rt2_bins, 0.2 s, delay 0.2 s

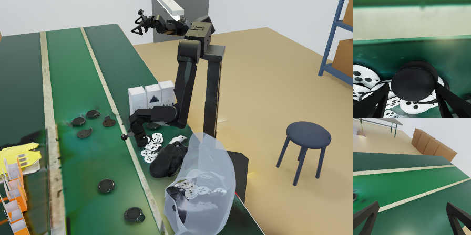R 581 -202 530, 96 0 -29, 9 -95 30, 99. L 356 369 28, -17 -19 -97, 56 -83 6, 68. Base. Camera -201 1735 1205, 20 -80 -56, -97 -25 0

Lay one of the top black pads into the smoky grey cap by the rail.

0 128 128 128 128 128 128 3 128 128 128 128 128 128 109 128 128 128
